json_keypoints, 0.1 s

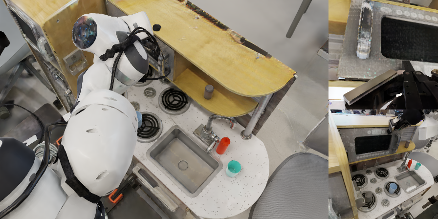R 651 111 394, 64 18 -75, -26 96 1, 0. Camera 236 -397 1149, 33 35 -88, 72 -69 0
{"arm": {"points": [574.4, 89.0, 483.9, 654.1, 100.7, 394.4, 648.7, 120.4, 394.5]}}

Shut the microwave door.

{"arm": {"points": [577.4, 89.0, 483.9, 657.5, 101.1, 394.8, 652.2, 120.5, 394.9]}}
